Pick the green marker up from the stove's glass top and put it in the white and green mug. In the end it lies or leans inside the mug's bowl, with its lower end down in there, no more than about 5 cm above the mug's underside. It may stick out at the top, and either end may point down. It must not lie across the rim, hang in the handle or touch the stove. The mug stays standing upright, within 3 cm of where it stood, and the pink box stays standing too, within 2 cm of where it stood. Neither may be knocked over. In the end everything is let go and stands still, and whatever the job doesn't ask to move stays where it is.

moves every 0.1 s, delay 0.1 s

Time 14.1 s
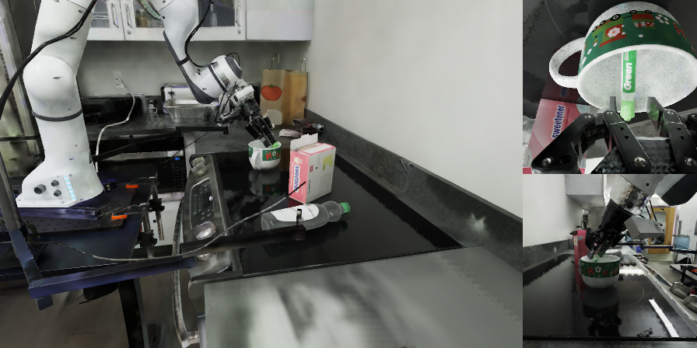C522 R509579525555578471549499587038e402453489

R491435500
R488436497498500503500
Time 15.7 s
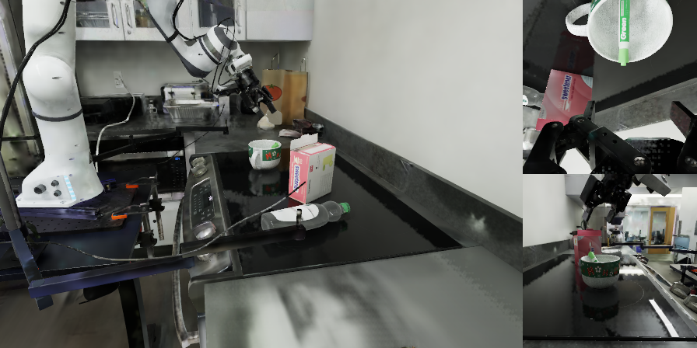C522 R506556525554579470549500587084e391445483

hold
hold
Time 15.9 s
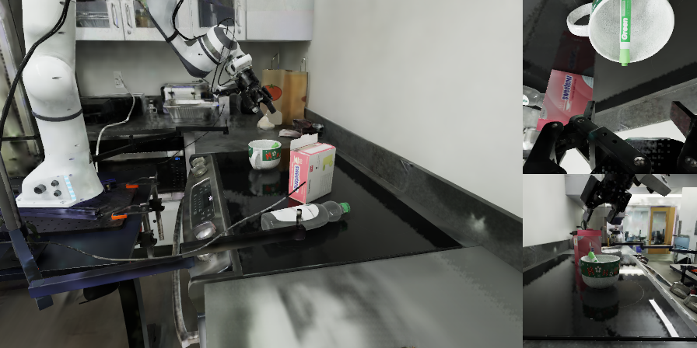C522 R506556525554579470549500587084e391445483

hold
hold
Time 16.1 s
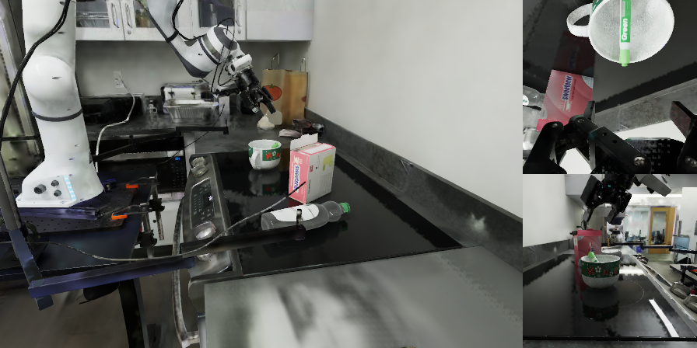C522 R506556525554579470549500587084e391445483

hold
hold
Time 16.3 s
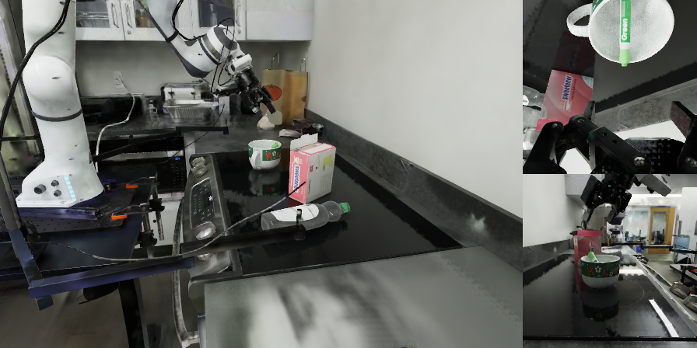C522 R506556525554579470549500587084e391445483

hold
hold
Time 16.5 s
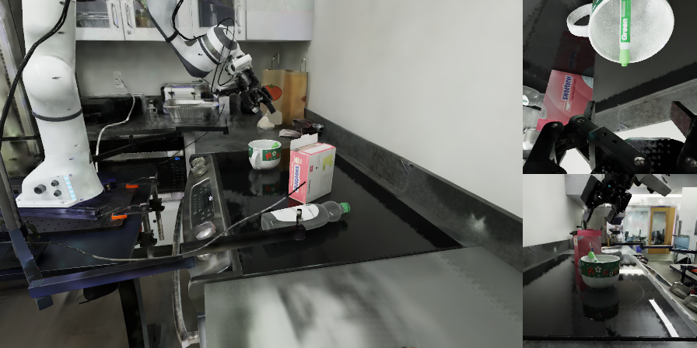C522 R506556525554579470549500587084e391445483

hold
hold
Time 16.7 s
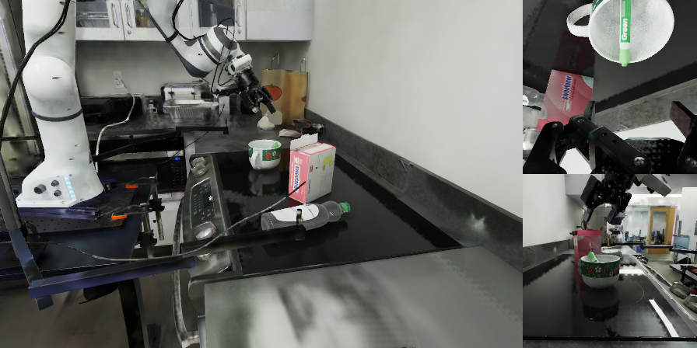C522 R506556525554579470549500587084e391445483

hold
hold
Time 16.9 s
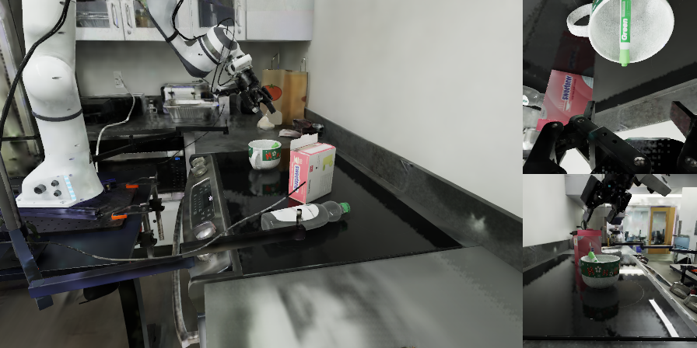C522 R506556525554579470549500587084e391445483

hold
hold
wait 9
done
